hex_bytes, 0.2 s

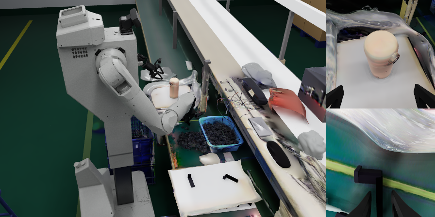R 171 1312 1762, -7 99 12, 90 1 44, 25. L -9 1102 2056, 80 60 -9, -12 1 -99, 89. Base. Head -5 64. Camera 1329, 0 56 83, 100 0 0

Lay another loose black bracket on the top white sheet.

80F80C7F07F18077F3B27800800800800800800000800800800800800
